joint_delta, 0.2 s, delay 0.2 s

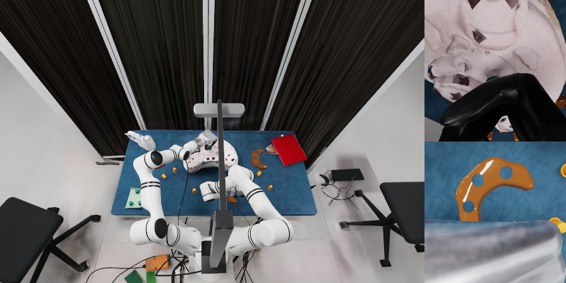R joints 103 -112 17 -72 78 100 -27, 298 -159 49, 10 14 -99, 55 -83 -6, 48, tips -16 90 124, -30 128 143, -35 81 101, -52 80 94, -58 82 63. L joints -86 -79 -7 -65 40 13 23, 550 19 159, -10 -20 -97, 76 -65 5, 17, tips 8 94 118, 24 110 143, 29 81 92, 42 77 76, 60 72 74. Camera -174 23 1278, 56 -1 -83, 1 -100 2

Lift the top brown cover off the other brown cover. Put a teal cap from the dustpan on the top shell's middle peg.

R451538442454464483518493t500500500i500498500 L500500500500500500500483t500500500
